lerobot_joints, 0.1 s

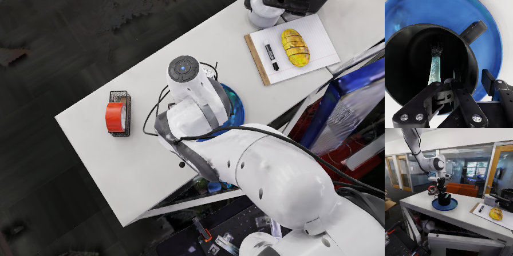R joints -14 8 13 -131 -8 138 21, 523 -21 77, -2 -5 -100, 31 95 -5, 36. Camera 288 104 994, 20 -11 -97, -48 -88 0
{"j1.pos": -14.1, "j2.pos": 8.4, "j3.pos": 12.6, "j4.pos": -131.2, "j5.pos": -7.7, "j6.pos": 137.8, "j7.pos": 20.8, "grip.pos": 41}

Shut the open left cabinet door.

{"j1.pos": -14.1, "j2.pos": 8.2, "j3.pos": 12.7, "j4.pos": -130.8, "j5.pos": -7.4, "j6.pos": 137.3, "j7.pos": 20.8, "grip.pos": 41}
